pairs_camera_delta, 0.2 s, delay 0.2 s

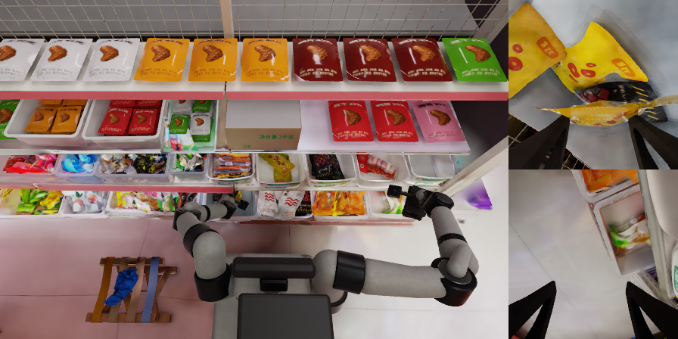R 590 145 1107, 5 37 93, 41 -86 32, 69. L -137 110 1469, -11 -21 97, -53 84 12, 61. Camera 1592, -1 -47 -88

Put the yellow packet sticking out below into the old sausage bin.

R: position x=+0 y=+0 z=+0 grip=+1 | L: position x=-3 y=+18 z=-19 rotation rx=-1.0 ry=+6.7 rz=-16.4 grip=-40
